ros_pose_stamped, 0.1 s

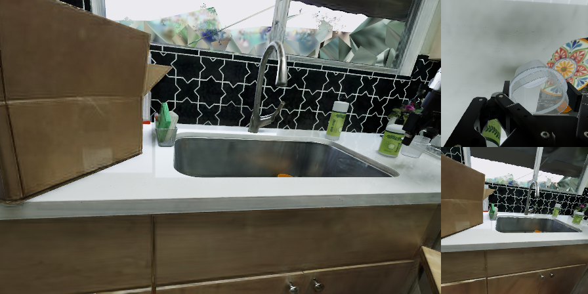R 382 241 338, 10 11 -99, -72 69 1, 75. Camera -517 424 489, 81 49 -32, 54 -83 10
pose: {position: {x: 0.3819, y: 0.2407, z: 0.3384}, orientation: {x: -0.390, y: 0.917, z: 0.033, w: 0.068}}
gripper: {position: 0.0750}

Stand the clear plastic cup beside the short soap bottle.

pose: {position: {x: 0.4556, y: 0.2246, z: 0.3357}, orientation: {x: -0.349, y: 0.935, z: 0.025, w: 0.064}}
gripper: {position: 0.0347}
